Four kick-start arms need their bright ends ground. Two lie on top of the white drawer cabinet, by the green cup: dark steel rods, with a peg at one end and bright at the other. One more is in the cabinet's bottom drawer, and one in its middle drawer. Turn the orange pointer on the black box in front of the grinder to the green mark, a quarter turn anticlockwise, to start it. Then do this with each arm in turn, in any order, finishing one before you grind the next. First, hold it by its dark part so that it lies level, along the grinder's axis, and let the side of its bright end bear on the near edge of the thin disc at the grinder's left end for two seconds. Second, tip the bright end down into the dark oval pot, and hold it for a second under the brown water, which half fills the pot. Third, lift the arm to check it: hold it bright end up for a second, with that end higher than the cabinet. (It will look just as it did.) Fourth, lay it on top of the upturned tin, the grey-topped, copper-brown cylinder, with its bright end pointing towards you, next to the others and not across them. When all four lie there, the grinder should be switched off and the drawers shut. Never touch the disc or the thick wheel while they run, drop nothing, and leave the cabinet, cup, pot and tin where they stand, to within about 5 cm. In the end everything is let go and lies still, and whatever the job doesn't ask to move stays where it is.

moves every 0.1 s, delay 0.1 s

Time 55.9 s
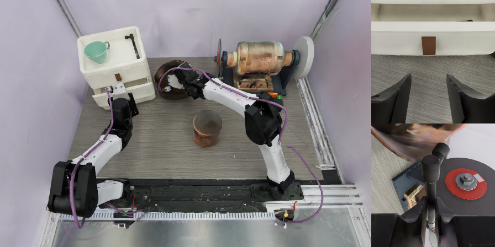C561 R511689414505563578502422563011 L427694385476532592597500525045

hold
hold
hold
hold
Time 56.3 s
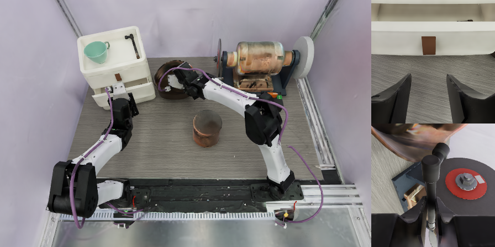C561 R511689414505563578502422563011 L427694385476532592597500525045

hold
hold
hold
hold
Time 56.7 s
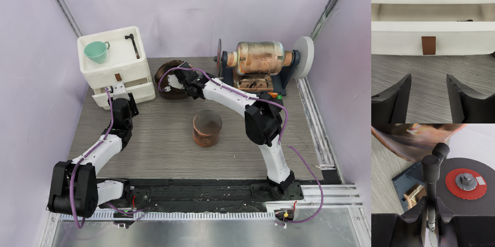C561 R511689414505563578502422563011 L427694385476532592597500525045

hold
hold
hold
hold
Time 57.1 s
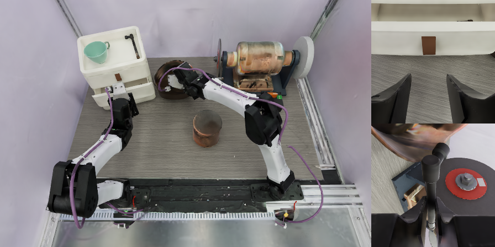C561 R511689414505563578502422563011 L427694385476532592597500525045

hold
hold
hold
hold
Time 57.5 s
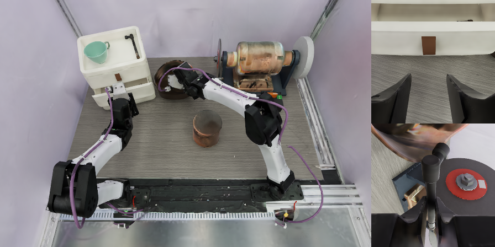C561 R511689414505563577502422563011 L427694385476532592597500525045

hold
hold
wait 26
R499499507 L498504509
R498499512499500501490 L496508517
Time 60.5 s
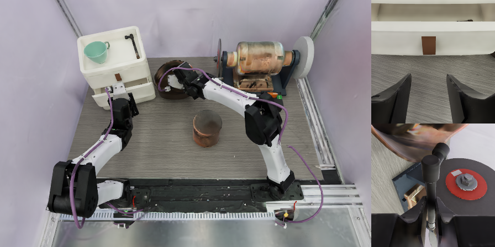C561 R511689414505563577502422563011 L427694385476532592597501525045

R499499512 L496507518
R501501512 L496499521504501499500
R504502510499501500490 L498487524507502499500
R506501511 L498483524508502499500
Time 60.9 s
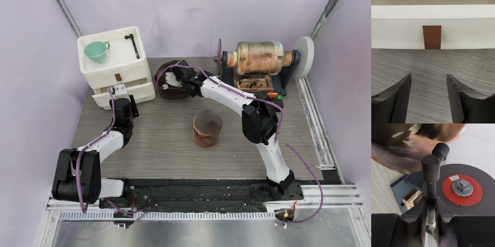C561 R508689416503563578503422563011 L425702387475538589597502526045

R507501511 L499482524508502500500
R507500509 L500480523508502500500
R506500508 L500479522508501500500
R506499506 L500479519507501500500
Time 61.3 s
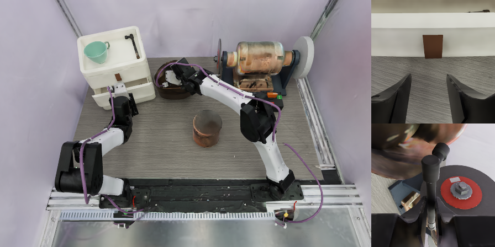C561 R508689419504563578504422563011 L424704391476538589597502525045

R506500505 L500479519507501500500
R506500504 L499480519507501500500
R506500504 L499481520507501500500
R506500504 L499481518507500500500
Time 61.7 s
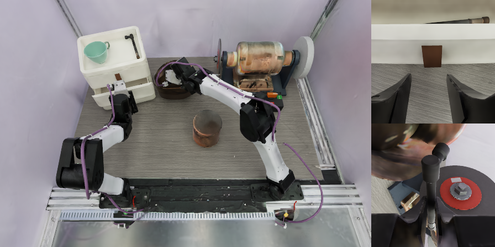C561 R508689419504563578504422563011 L423703393476538589597502525045

R506500504 L500480515507501500500
R505500504 L501479513507501500500
R504500503 L501480512507501500500
R503499502 L501480512506501500500
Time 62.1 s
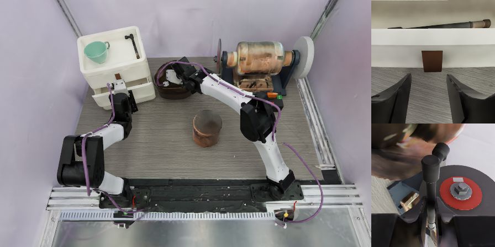C561 R509689419504564577504423563011 L423703394476538590597502525045

R502499502 L501480512506500500500
R502499502 L501482510506500500500
R502499502 L501489506504500500500
R502499502 L500497501
